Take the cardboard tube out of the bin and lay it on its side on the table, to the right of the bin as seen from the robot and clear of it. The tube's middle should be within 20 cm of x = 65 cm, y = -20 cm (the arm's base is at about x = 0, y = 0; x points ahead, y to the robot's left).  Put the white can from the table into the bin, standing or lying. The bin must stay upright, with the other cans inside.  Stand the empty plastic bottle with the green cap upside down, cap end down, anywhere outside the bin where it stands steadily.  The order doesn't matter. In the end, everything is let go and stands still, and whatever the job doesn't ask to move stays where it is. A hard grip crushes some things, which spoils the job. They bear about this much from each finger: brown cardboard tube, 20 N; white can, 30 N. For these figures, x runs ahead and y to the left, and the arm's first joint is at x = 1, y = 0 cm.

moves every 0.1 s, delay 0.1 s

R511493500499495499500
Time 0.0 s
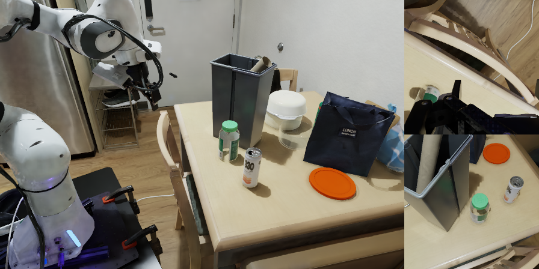C534 R453603443509598519423494564088e375514339

R522487500498490497500
R540476500497481495500
R555467500495476493500
R569460500493470493500
R578457500492466492500
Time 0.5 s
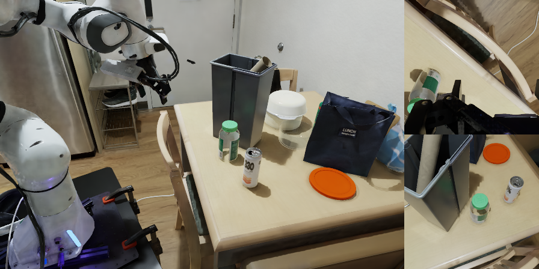C534 R465596443512597520412501547088e379512341

R583455501491464492500
R585455503490463491500
R584456508490462491500
R584456513489460490500
R583460523489458489500
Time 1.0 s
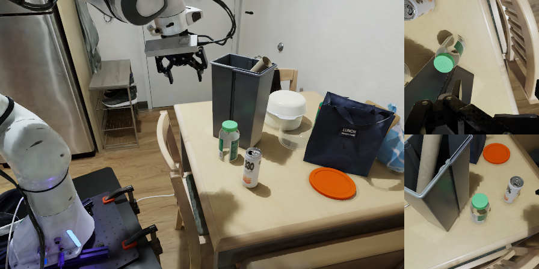C534 R493579442516597519401516502088e392507351

R584462531489456488500
R581469543488455488500
R579474553488455488500
R575479563488455488500
R572482570489455489500
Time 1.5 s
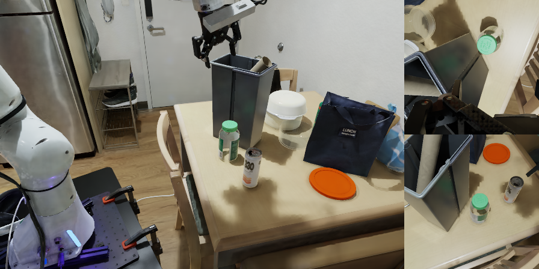C534 R520568455523596519420529448088e410505368

R568484571490457490500
R566485569491458490500
R561491561493465492500
R556497553494471493500
R550508543496480495500
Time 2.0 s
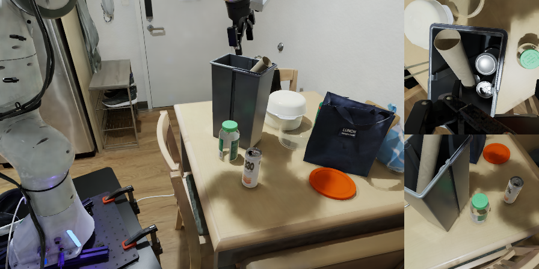C534 R540565477525594521458530414088e426511390

R545515537497486497500
R538520531499491499500
R533521527500495500500
R524513519501497501500
R515504514
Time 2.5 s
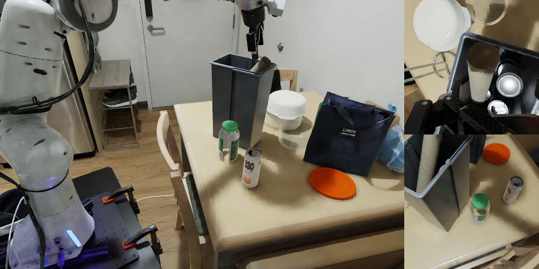C534 R552574486526594520468528409088e436520402

R509497510
R504493507502498501500
R502492506502498501500
R502494505502498501500
R502496504
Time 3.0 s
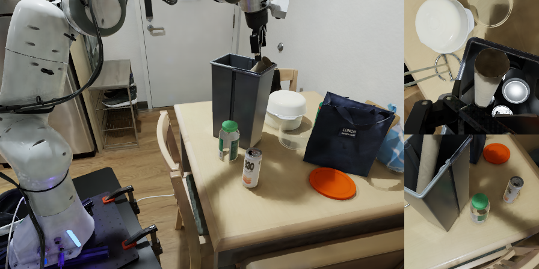C534 R554573488526594521469529409088e439523404

R503499503
R502501502
R501501501
hold
hold
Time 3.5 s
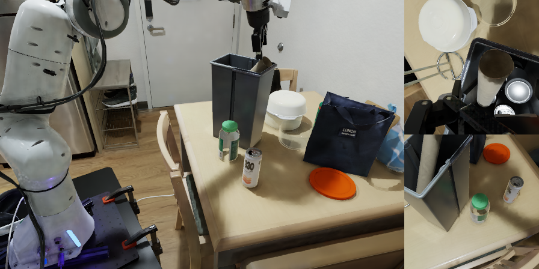C534 R555573489525594522470529409088e440523404

hold
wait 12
R501508500499501500470
R504517501498503500470
R506523502497503500474
R508526504497504500484
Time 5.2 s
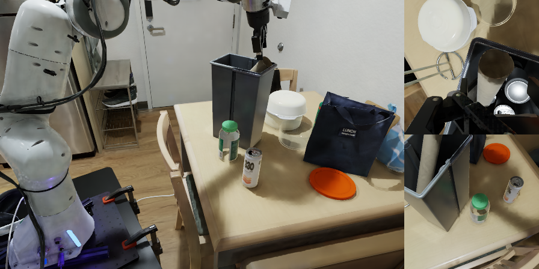C534 R555575488525595521470528409063e441524405

R510525505497504499495
R511523506498504498500
R513520506499503497500
R514518507499503497500
R512514506499503497500
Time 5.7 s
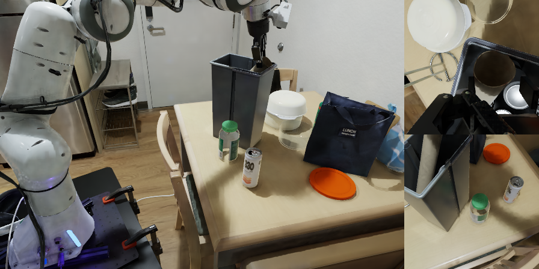C534 R555583489523596518468525409058e442526407

R511509505500503497500
R511505505500502496488
R510502504500502496488
R510502504500502497491
R509503504500502497500
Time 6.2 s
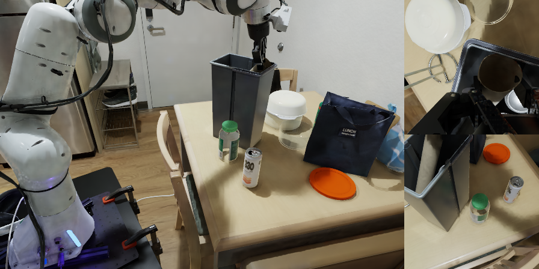C534 R556584490523595519467526409046e443527407

R508503503500502497500
R507503502499502497500
R504501501
hold
R500498502
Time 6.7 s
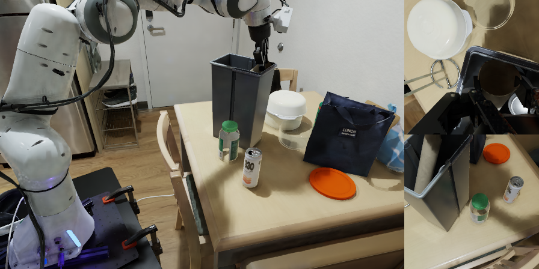C534 R558585490526595518466526410046e443527408

R499498502
hold
hold
hold
hold
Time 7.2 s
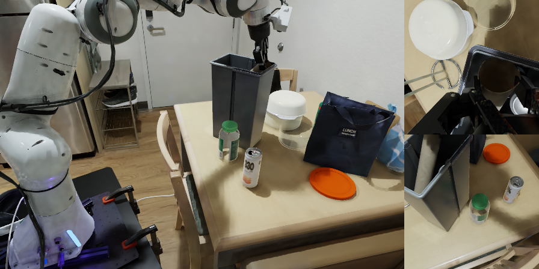C534 R558585491527595518466526410046e443528408

hold
hold
R500500499500500501506
R500500499500500501506
hold
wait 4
